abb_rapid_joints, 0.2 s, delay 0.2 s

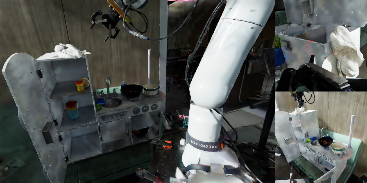R joints -1 -19 -21 -113 34 119 17, 560 -118 486, 59 40 -71, 53 47 71, 90. Camera 17 516 418, 42 -85 -31, -90 -43 -4
MoveAbsJ [-0.7,-18.6,-21.0,-112.9,34.0,118.9,16.7], vmax, fine, tool0;
g_MoveTo 90.0;

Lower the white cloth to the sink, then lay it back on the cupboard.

MoveAbsJ [-0.8,-6.6,-22.3,-101.4,41.4,123.8,24.2], vmax, fine, tool0;
